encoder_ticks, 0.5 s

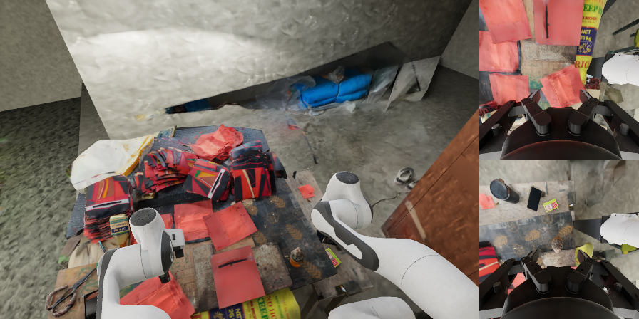R joints -3 -40 0 -155 1 115 49, 333 -299 296, 1 2 -100, -99 13 -1, 85. L joints 3 -40 3 -155 3 115 47, 329 321 298, 0 1 -100, -100 -5 -1, 85. Camera -100 149 1194, 71 -17 -69, -23 -97 0
2008,1595,2043,287,2058,3361,2601,85,2082,1587,2084,287,2080,3352,2578,85

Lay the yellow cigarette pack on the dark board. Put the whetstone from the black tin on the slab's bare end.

1845,1849,1970,326,2062,3526,2795,85,2177,1782,2257,355,2150,3484,2753,85
